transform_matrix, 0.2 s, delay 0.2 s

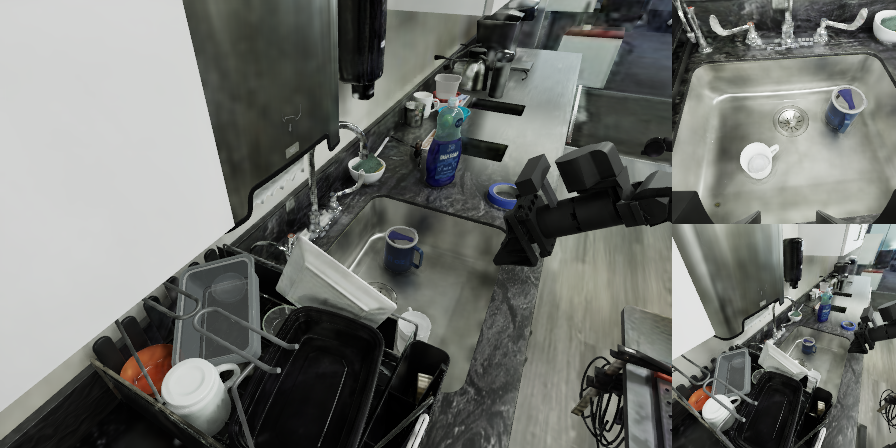R 411 -99 308, 77 -7 -63, -9 -100 1, 47. Camera 420 497 784, 40 -68 -61, -87 -49 -2
matrix: 0.627 -0.091 0.774 0.411 -0.053 -0.996 -0.074 -0.099 0.777 0.006 -0.629 0.308; gripper: 0.047

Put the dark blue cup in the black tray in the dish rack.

matrix: 0.607 -0.115 0.786 0.444 -0.072 -0.993 -0.090 -0.141 0.791 -0.001 -0.611 0.266; gripper: 0.048
